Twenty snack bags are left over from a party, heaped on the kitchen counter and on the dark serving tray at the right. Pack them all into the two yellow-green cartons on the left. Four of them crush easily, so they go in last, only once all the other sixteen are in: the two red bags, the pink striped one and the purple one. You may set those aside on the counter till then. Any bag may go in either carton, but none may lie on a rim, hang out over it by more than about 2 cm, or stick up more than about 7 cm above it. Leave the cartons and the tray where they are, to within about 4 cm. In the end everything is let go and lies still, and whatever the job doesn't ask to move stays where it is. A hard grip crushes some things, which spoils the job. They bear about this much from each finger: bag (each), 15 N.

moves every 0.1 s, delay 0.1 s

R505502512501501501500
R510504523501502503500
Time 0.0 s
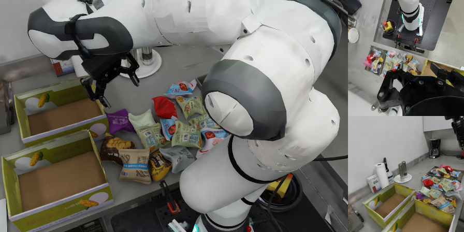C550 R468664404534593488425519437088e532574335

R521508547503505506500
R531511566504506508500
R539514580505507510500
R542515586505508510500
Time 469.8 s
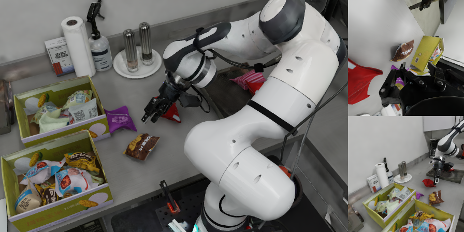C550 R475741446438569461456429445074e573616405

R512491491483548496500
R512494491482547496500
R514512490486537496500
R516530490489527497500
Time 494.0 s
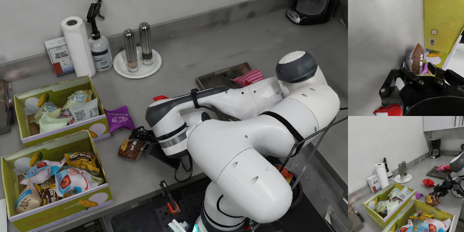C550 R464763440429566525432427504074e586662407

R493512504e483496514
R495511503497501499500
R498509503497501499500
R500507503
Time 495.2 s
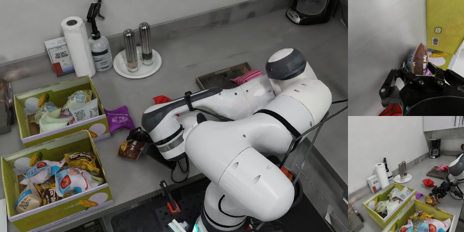C550 R462767441430567524432427506074e581662410

R501499499
R500499498
R500499497
R499499498
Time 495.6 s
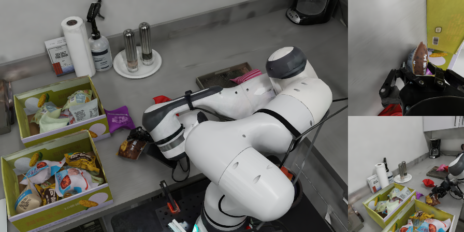C550 R462767442430568524432427506074e581661410

R499499498
R500499498
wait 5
R501499500500500500493
R501499500500500500493
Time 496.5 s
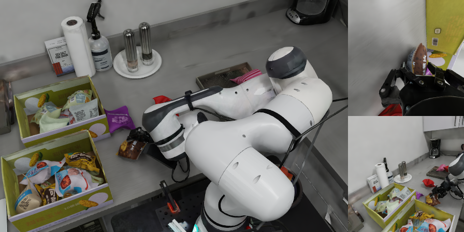C550 R462767441430568523432427506073e581661410

R501499500500500500495
R500500500
R500500500500500500493
R500500500500501500493
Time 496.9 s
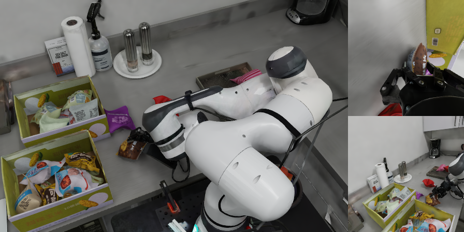C550 R462766441430568523432427506065e581661410

R500500500500501500495
Re498498502
Re498498502
hold
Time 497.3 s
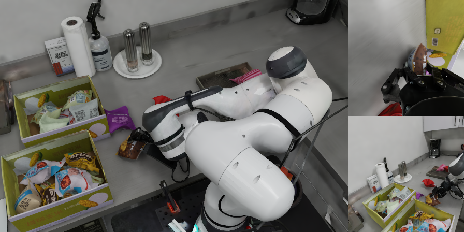C550 R462766441430568523432427506059e581661410

hold
hold
hold
R500500501501500499506
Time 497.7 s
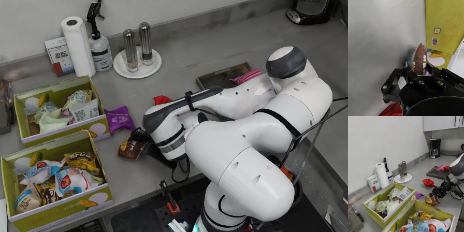C550 R462766441430567524432427507059e581660410

R500500501501500499506
R499501500
hold
R500501500500499500494
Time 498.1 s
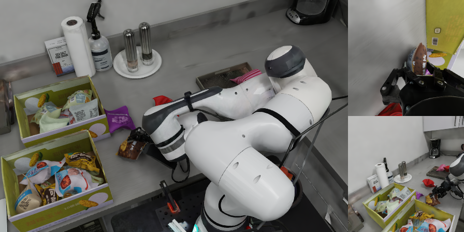C550 R462766441430568524432427506066e581660411

R500501501500500500494
R501501501500500500495
hold
hold
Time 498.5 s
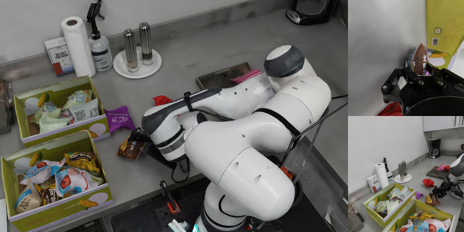C550 R462766441431568524431428506059e580660411

hold
R500500501500500500506
R500500501500500500506
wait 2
R500500501500500501493
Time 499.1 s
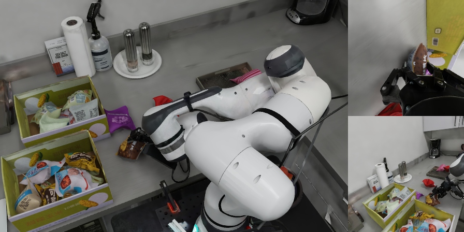C550 R462766441431568524431428506065e580660411

R499500501500500501493
Re499498501
Re499498501
hold
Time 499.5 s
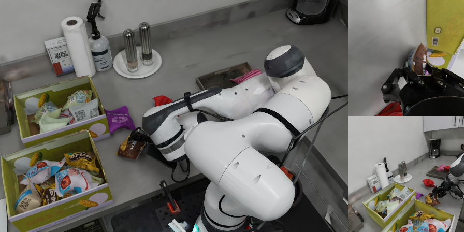C550 R462766441430567525432427506058e580660411

hold
hold
hold
R499500499499499499506
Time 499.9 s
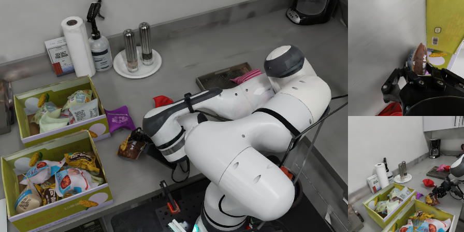C550 R462766441430567525432427506058e580660411

R500500499499499499506
hold
hold
R501501500500500500493
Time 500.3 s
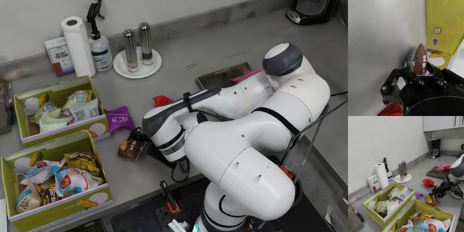C550 R462766441430568524431427506065e580659412

R501501499500500500493
hold
hold
hold
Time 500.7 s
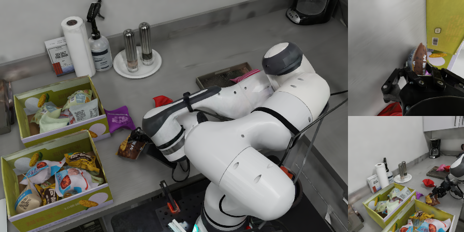C550 R462766441430568524431428506058e579658412

hold
R500500499500500500506
R500500499500500500506
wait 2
R499499500500500501493
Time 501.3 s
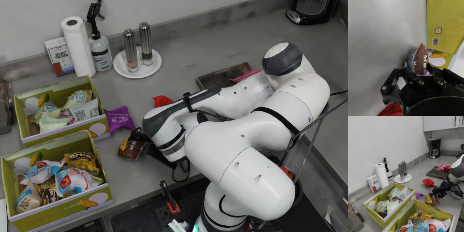C550 R462767441431568523431428506064e580658412

R499499500500500501493
hold
hold
hold
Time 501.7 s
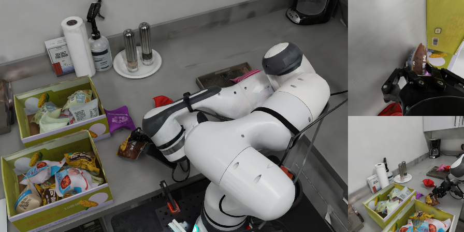C550 R462766441430568523431428506057e580658412

hold
R500500500500500500506
R499500500500500500506
R499500500501500500505
hold
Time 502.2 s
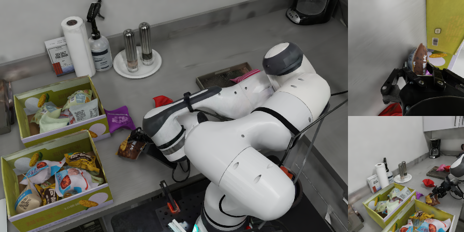C550 R462767441430568523431428506063e580658412

R499500501501500500494
R499500501501501500494
R500500501501501500493
hold
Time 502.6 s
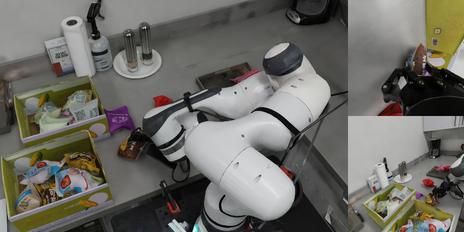C550 R462766441430568523432427506057e580658412

hold
hold
hold
hold
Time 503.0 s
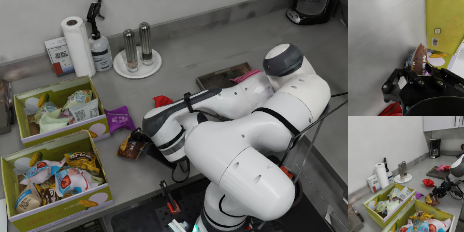C550 R462766441430568524432427506057e580659411

hold
R500500501500500500506
R500499501500500500506
R500500501
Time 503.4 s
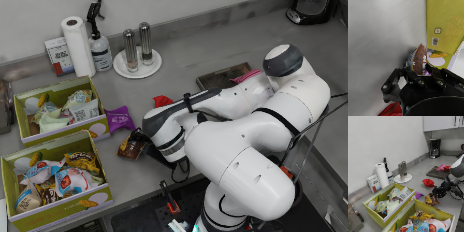C550 R462767441430568524432427506061e580660411

hold
R500500501500500500493
R500500501500500500493
hold
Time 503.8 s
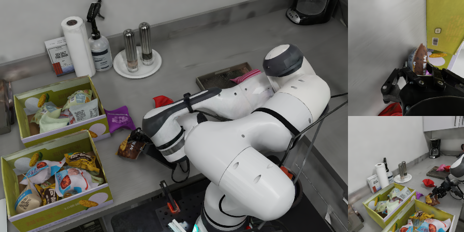C550 R462766441430567524432427506059e580660411

hold
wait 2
R500500500500500500506
R499499500500500500506
R499499500500500500505
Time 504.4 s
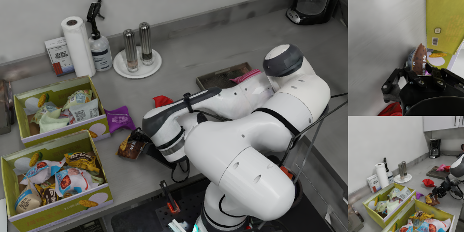C550 R462766441430567524432427506060e580660411

hold
R499499499500500500494
R499499499500500500494
R499499499499500500494
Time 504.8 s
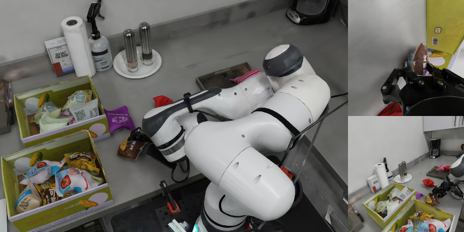C550 R462766441430567524432427506059e580660411

Re497495502
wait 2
R499499499499500500505
R498498499499499500505
R499498499
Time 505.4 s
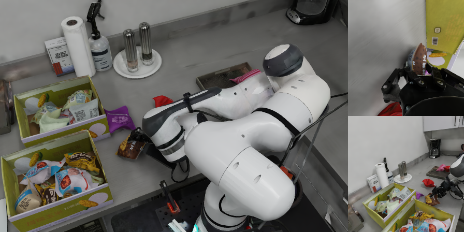C550 R462766441430567524432427506060e580659411

hold
R501499500500499499494
R502499501500499499494
R502499501
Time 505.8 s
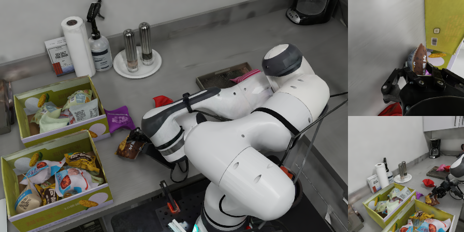C550 R461766441430567524432427506058e579659412

R502500500
R502500500
hold
hold
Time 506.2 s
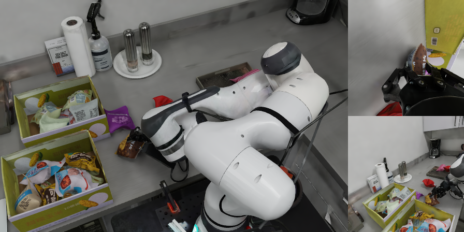C550 R461766441430568524431427506056e579658412

hold
hold
hold
hold
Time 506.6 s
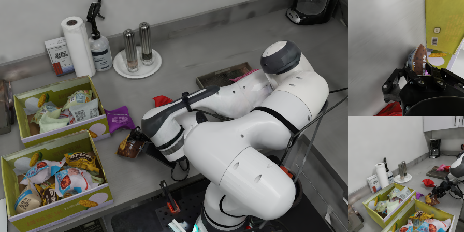C550 R461766441431568524431428506056e579657413

hold
R500500498500500501506
R499499499500500501506
hold
R498497500
R498497501500501501493
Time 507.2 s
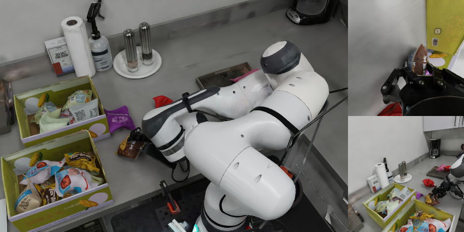C550 R462766441431568523431428506062e579657413

R498497501500501501493
R498497502
R499498502
R499498502
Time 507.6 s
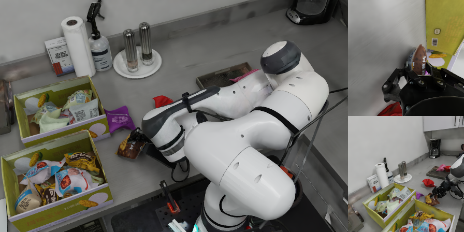C550 R462766441430568523431428506055e579657412

R499498502
R499498502
R499498501
hold
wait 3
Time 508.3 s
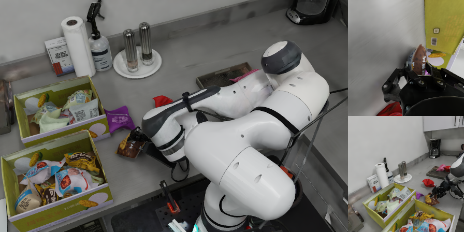C550 R461765441430568523432427506055e579657412

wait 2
R500500500
R500499501
R500497501
R500494501
R501490500
R502487500
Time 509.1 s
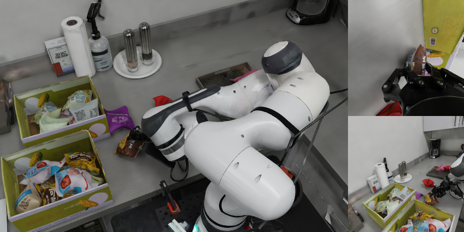C550 R461764441430567523432427507055e579657412

R503478500
R504470500
R506465499501499497500
R508463498501498497500
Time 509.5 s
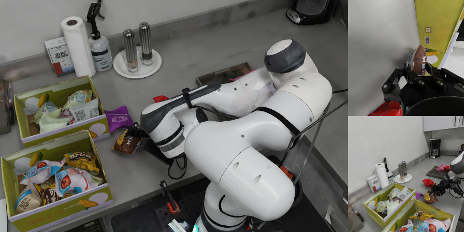C550 R459759442429566524434425507055e580655412

R509474497501498496500
R509485497500498496500
R508495497500499496500
R507499498499499497500
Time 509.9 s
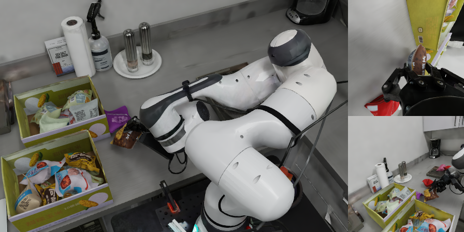C550 R460751441429566525433426506055e580647411

R505500499
R505500500
R504500500
R503500499
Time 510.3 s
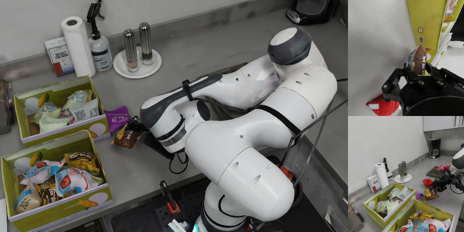C550 R461751441430567525433426507055e580646411

hold
R499501499
R498502499
R498502500
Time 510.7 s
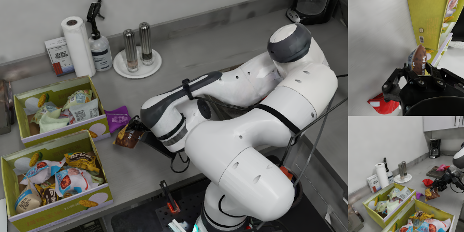C550 R462750441430568524432427506055e580643411

R499502500
R500502501
R500502502
R500502502
R500502502
hold
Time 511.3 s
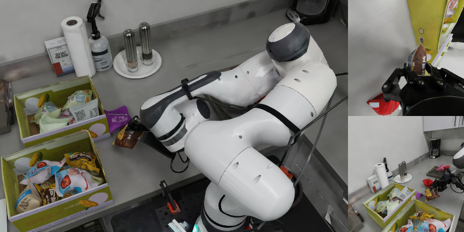C550 R461750441430568523431428506055e579642411

hold
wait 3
R498487500
R496475501
R485453505
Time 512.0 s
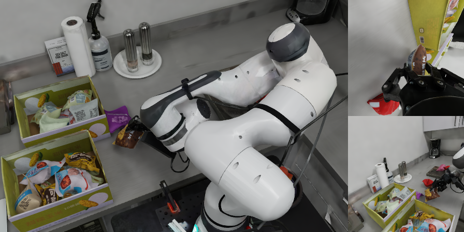C550 R461750441430568524431427506055e579641411

R477434508
R462427512504486500500
R452428514507473499500
R444440520509463498500
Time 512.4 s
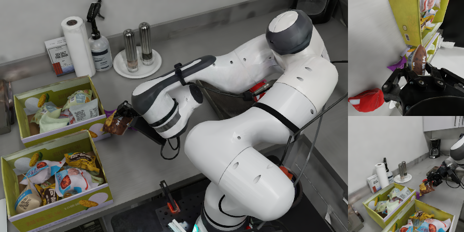C550 R450733445425563520435424500055e575631411

R439448527511460497500
R433455534514458498500
R427458537515456500500
R422464538515455502500
